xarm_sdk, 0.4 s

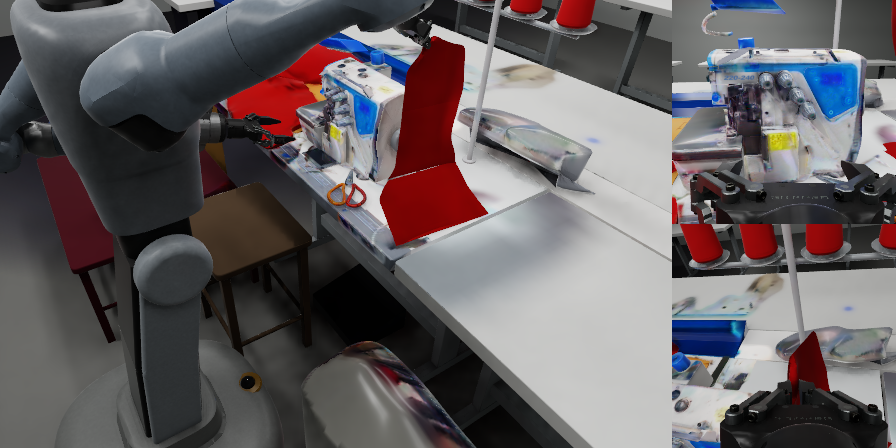R 620 -52 397, 74 29 -61, 24 -96 -17, 9. L 419 220 134, 96 -11 -25, -12 -99 -1, 103. Camera -109 -857 751, 42 67 -61, 85 -53 0
right.set_servo_cartesian([620.4, -51.8, 396.5, -164.6, -50.6, 2.1])
right.set_gripper_position(72)
left.set_servo_cartesian([419.3, 220.1, 134.0, -178.7, -75.8, -8.0])
left.set_gripper_position(850)

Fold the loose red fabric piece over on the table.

right.set_servo_cartesian([623.8, -39.1, 356.6, -163.4, -51.7, -1.8])
right.set_gripper_position(0)
